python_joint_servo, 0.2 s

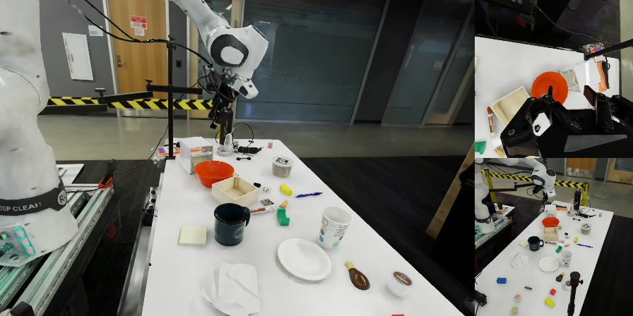R joints 13 10 17 -116 25 115 9, 420 351 293, -35 30 -88, -8 93 35, 59. Camera 355 -509 531, 18 90 -40, 98 -16 9
arm.servo_j([0.234, 0.174, 0.288, -2.027, 0.439, 2.005, 0.163])
arm.gripper.move(0.059)

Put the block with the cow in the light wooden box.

arm.servo_j([0.282, 0.358, 0.279, -1.849, 0.292, 1.994, 0.253])
arm.gripper.move(0.060)
